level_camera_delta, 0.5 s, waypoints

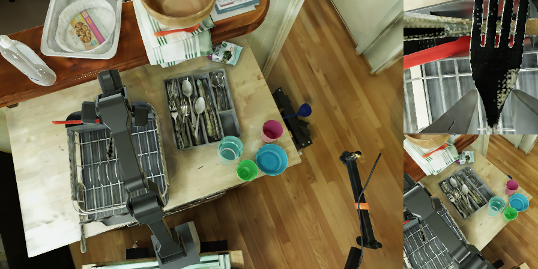R -278 858 310, -38 91 20, 93 37 5, 15. Camera 1086, 0 96 29, 100 0 0

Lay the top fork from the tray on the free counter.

R350460357493473508485
